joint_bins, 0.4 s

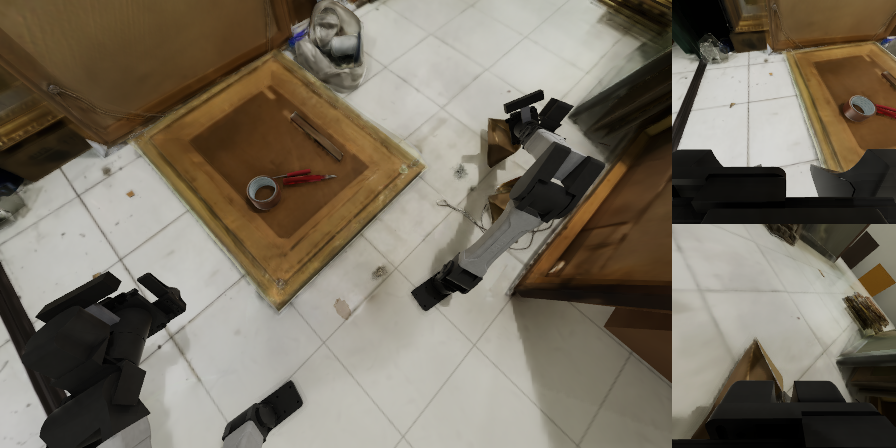R joints -64 124 90 0 -12 -46, 259 -841 87, 53 -64 -55, -39 -76 52, 0. L joints 1 71 72 -42 0 1, 334 315 236, 75 1 -66, 1 -100 -1, 74. Camera 120 14 780, 28 -19 -94, -55 -84 1

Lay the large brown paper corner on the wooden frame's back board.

128 128 128 127 129 128 0 128 128 128 128 128 128 255
